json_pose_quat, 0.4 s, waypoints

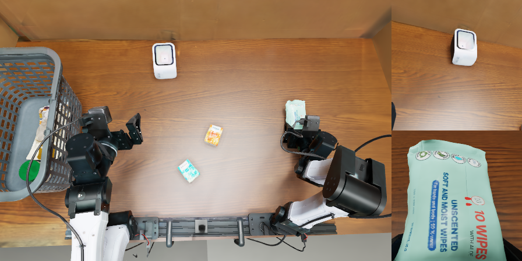R 343 -366 28, 85 -8 -52, -9 -100 1, 73. L 298 234 253, 91 -15 -39, -3 -96 29, 98. Camera 37 40 896, 32 -3 -95, -3 -100 2
{"right": {"position": [0.343, -0.366, 0.028], "rotation": [0.024, 0.871, -0.036, 0.490], "gripper": 0.073}, "left": {"position": [0.298, 0.234, 0.253], "rotation": [0.134, 0.830, 0.067, 0.537], "gripper": 0.098}}

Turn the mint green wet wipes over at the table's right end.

{"right": {"position": [0.337, -0.364, 0.020], "rotation": [0.019, 0.877, -0.038, 0.478], "gripper": 0.069}, "left": {"position": [0.275, 0.272, 0.229], "rotation": [-0.001, 0.847, 0.002, 0.532], "gripper": 0.099}}
